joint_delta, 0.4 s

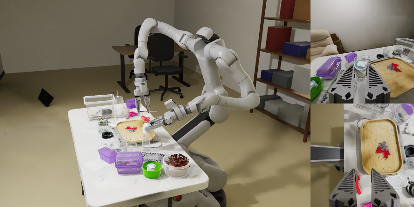R joints 53 -38 -143 -120 75 -36 22, 400 -109 112, -3 20 -98, 100 -5 -4, 61. L joints 108 18 -17 -143 -19 40 -16, 484 237 154, 87 -27 -41, -29 -96 -1, 49. Camera 958 1691 856, -32 -88 -34, -94 34 0

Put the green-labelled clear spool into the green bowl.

R501451453484395569539502 L483492441545480493482493
